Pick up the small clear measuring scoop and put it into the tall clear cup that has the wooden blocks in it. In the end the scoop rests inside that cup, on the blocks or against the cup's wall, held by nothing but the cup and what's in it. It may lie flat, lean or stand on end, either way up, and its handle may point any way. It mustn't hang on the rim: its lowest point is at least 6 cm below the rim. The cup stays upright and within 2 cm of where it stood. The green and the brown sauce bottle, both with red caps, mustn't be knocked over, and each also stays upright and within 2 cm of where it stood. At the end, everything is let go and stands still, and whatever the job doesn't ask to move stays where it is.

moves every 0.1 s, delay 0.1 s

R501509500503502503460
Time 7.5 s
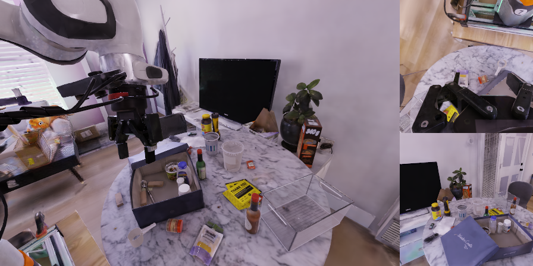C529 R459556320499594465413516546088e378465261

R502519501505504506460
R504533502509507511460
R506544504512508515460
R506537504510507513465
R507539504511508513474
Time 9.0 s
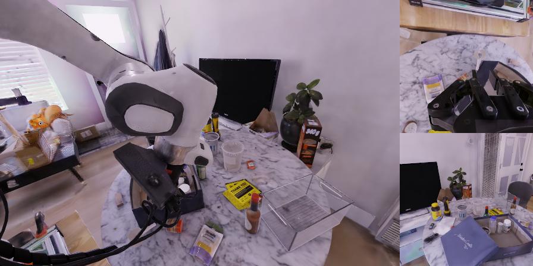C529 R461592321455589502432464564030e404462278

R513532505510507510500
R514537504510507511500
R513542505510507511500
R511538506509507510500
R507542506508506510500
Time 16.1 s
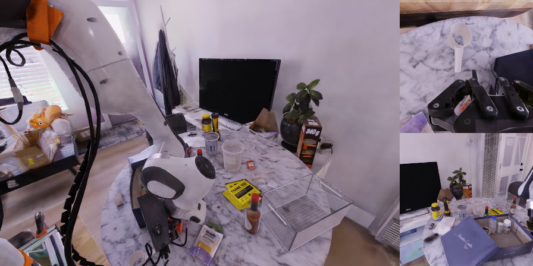C529 R450638329446584502451467581030e430478315

R517491477473502490500
R510504478478502491500
R504514481483501493500
R500520482487501494500
R498523482491500496500
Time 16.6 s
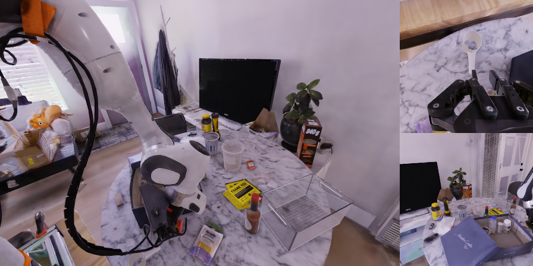C529 R453638323454586481451494587030e426478319

R497521484493500497500
R496518488496500497500
R496514492497500498500
R496512496
R495510497
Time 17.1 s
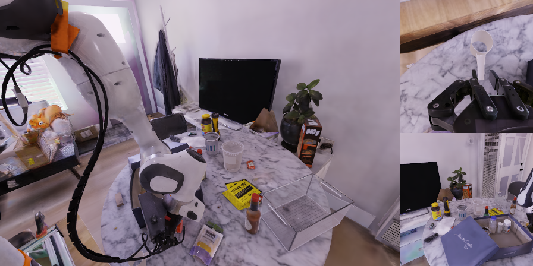C529 R452644319455586475450499586030e428482324

R496510498
R496511497
R497508497
R498506498
R499504498
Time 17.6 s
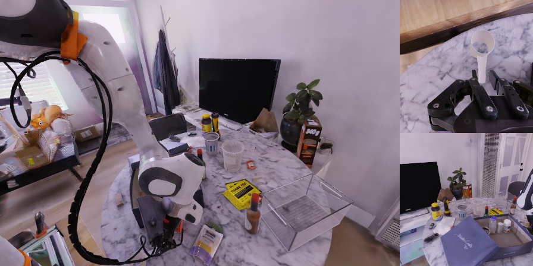C529 R450647318455586474450500586030e428484325

R499502499
hold
hold
hold
hold
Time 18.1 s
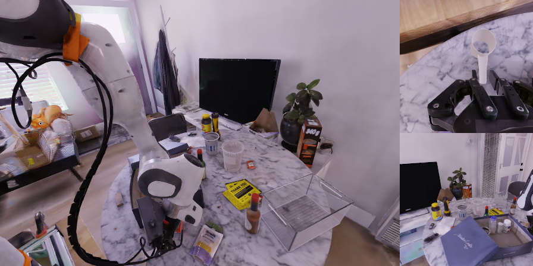C529 R450647318456586474450500587030e429484325

hold
R499498501
R500498502
R500498502
R500498502
R500498501
R500498501
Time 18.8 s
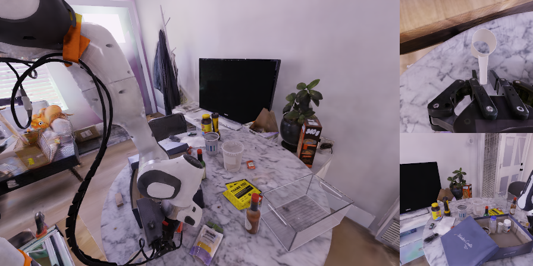C529 R450647318456586475450500587030e429484325

hold
hold
hold
hold
hold
R500499499500500500470
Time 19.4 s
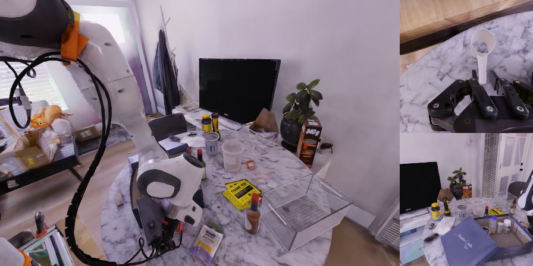C529 R450647318456586475451500587030e429483325

R500498500499499500470
R500498500499499500473
R500498500499499500483
R500498499499499501487
R500498499499499501487
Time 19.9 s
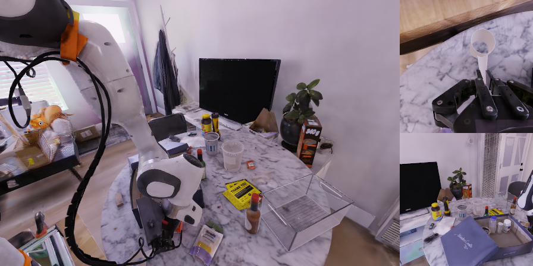C529 R450647319456587476451500587013e428482323

R499485499499499501487
R499472499
R499449500
R499431501
R500419505502501499490
R501414509504502498490
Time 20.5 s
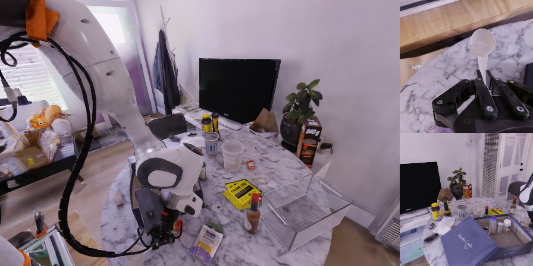C529 R452635318457586472449503586013e424476316

R505415515505502497490
R508418520506502495490
R516426528506501493490
R523432534507501491490
R528447536506501491490
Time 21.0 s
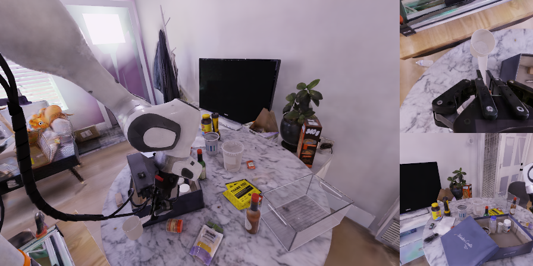C529 R456607325462590478451501587013e412464290

R530460536505501491490
R530470535503500491490
R523482525501500494490
R525487527501500494490
R528490531501500493490
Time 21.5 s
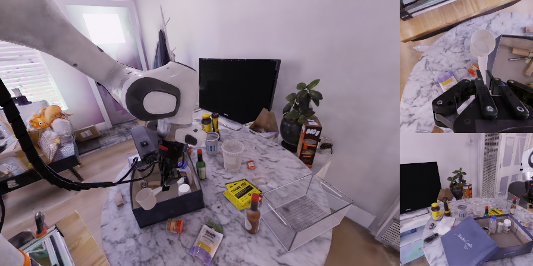C529 R466592338473595487453499588013e408462282

R534491537502500491490
R530496532502500492490
R532500534502500492490
R534504536503500491490
R538505542503500490490
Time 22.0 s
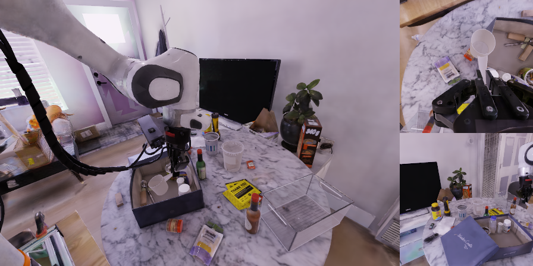C529 R474588348482598491453500588013e409462285

R531505535502500492490
R532506538503500492490
R534507540503501492490
R537506545504501491490
R530507538503501493490
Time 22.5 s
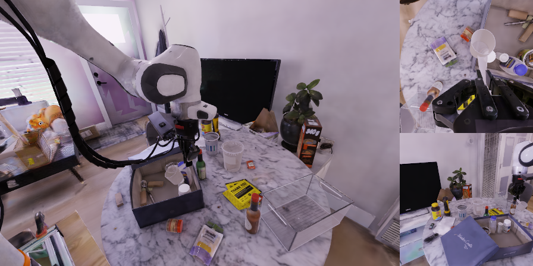C529 R485587359494600496454501589013e411463291

R531508540504501493490
R533508542505501492490
R536508546505501491490
R530508538504500493490
R530509539504500493490
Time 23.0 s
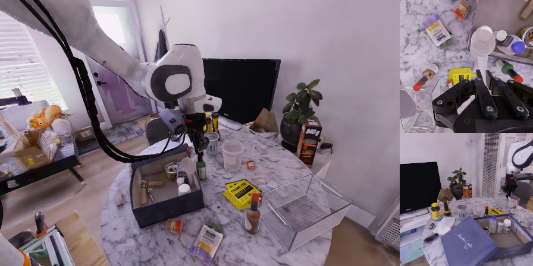C529 R494587370505600501454501589013e413465299

R532509542504501492490
R536508546505501491490
R530508539504501493490
R531509540504500493490
R533510542504500492490
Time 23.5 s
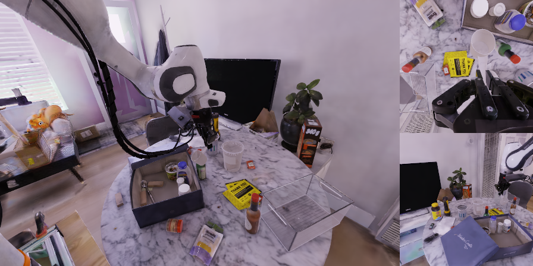C529 R504587381515599506455501589013e416468306

R537509546505501491490
R530510539504501493490
R531511540504501493490
R533511542505500492490
R537510546505500491490
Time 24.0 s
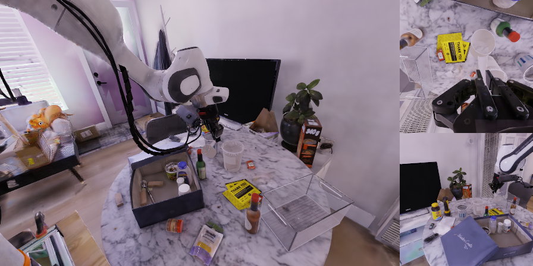C529 R513586393525596511456501590013e418472314

R531511538504500493490
R532511539504500492490
R534511542505500491490
R536511544505500491490
R531512538504500492490
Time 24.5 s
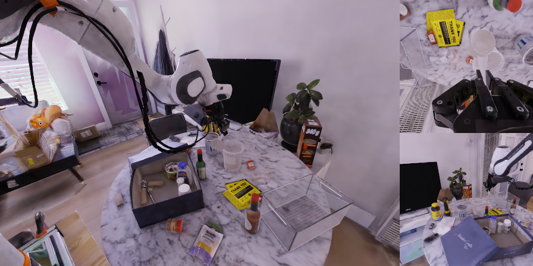C529 R523585405535592517457500590013e421478322

R529512535503500493490
R527512532503500494490
R525511529503500494490
R524511526502500495490
R522511522502500495490
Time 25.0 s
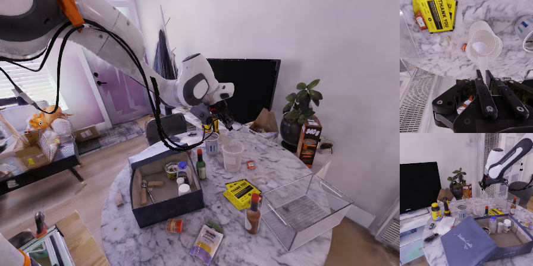C529 R529586414542589520458499591013e423483328

R520511518501500496490
R518511516501499496490
R517510515501499496490
R516510515501499496490
R516510514501499496490
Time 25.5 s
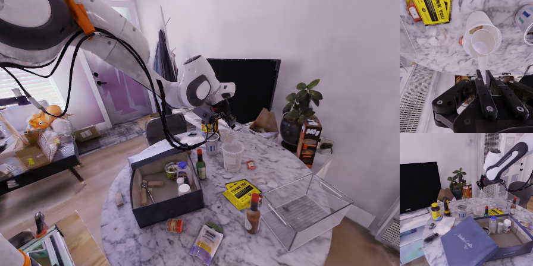C529 R533586418545587522458499591013e425486331

R514511512500499497490
R512511510
R511511508
R510511507
R509511506
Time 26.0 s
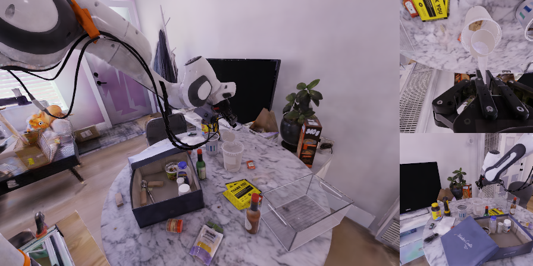C529 R534586419546586522458499591013e425488332

R508511506
R507510505
R506507504
R504503503
R502500502
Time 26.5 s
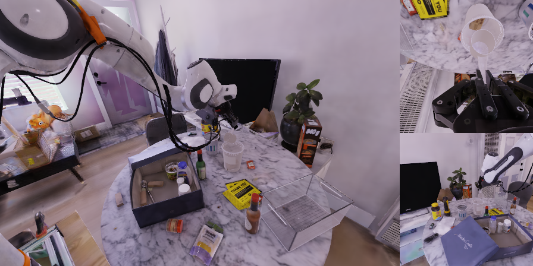C529 R536589421547586522458500591013e426490334

R500498500
R498497499
R498498498
R497499498
R497499498
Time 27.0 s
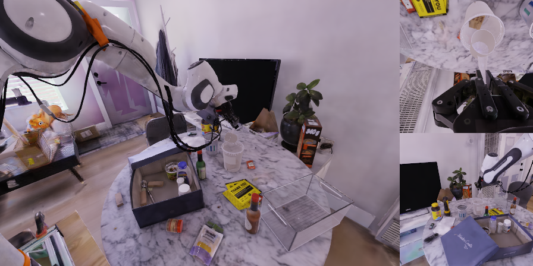C529 R537589421547585522458500591013e427491335

R497499498
R497499498
R497499498
R497499498
R501511502501500499490
R504523506502500498490
R506538508502500497490
R507550511502501497490
R508557512502501497490
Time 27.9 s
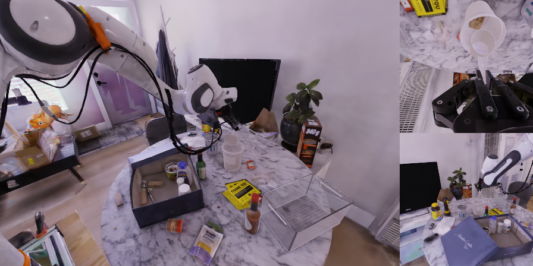C529 R537595421549584523457500590013e427494337

R508544512502501498490
R508541511502501498490
R508536511503502499490
R507535510503502499490
R506534510503502499490
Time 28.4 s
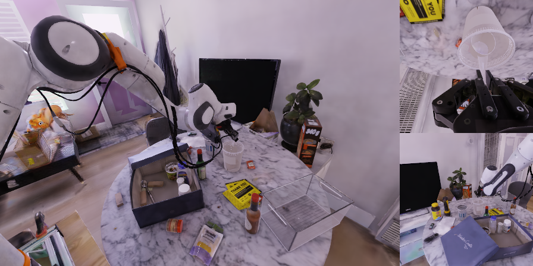C529 R538609422550583523456501590013e430502342

R506529510
R505525510
R505521510
R505518509
R505517509
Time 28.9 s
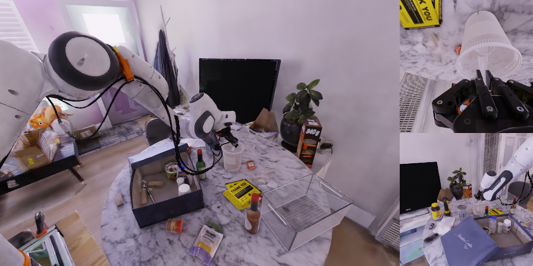C529 R538617422551583524456501590013e431507344

R505517508
R505517508
R504517508
R504514508
R504511509
